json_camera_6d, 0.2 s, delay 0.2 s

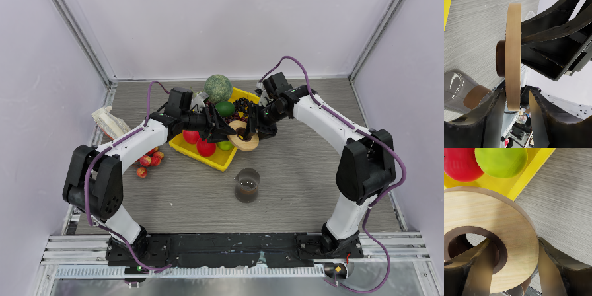R 103 -41 842, -45 25 85, 89 10 45, 42. L 24 -48 792, 86 3 50, 43 -56 -71, 23. Camera 853, -3 -50 -87
{"right": {"position": [0.103, -0.041, 0.842], "rotation": [-0.030, -0.963, 0.267, 0.890, 0.096, 0.445], "gripper": 0.042}, "left": {"position": [0.024, -0.048, 0.792], "rotation": [-0.262, -0.828, 0.496, 0.432, -0.560, -0.707], "gripper": 0.023}}

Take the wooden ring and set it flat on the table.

{"right": {"position": [0.104, -0.043, 0.842], "rotation": [-0.027, -0.965, 0.261, 0.893, 0.094, 0.441], "gripper": 0.000}, "left": {"position": [0.025, -0.045, 0.794], "rotation": [-0.265, -0.825, 0.500, 0.446, -0.564, -0.694], "gripper": 0.000}}
